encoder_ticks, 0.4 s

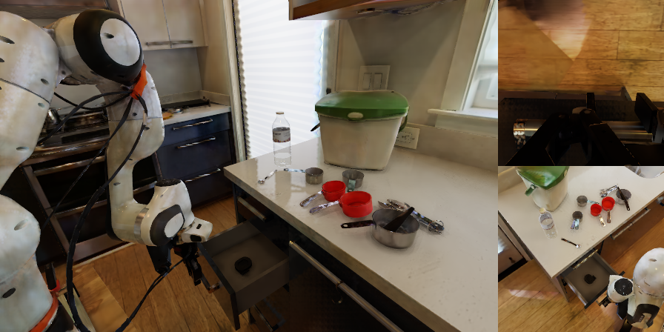R joints 21 37 -6 -152 -7 190 37, 348 89 -244, 0 -4 -100, 25 97 -4, 45. Camera 85 -458 386, 65 64 -41, 67 -73 -8
2284,2466,1984,315,1973,4212,2468,45

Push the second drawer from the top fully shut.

2321,2558,1897,444,1999,4312,2438,45
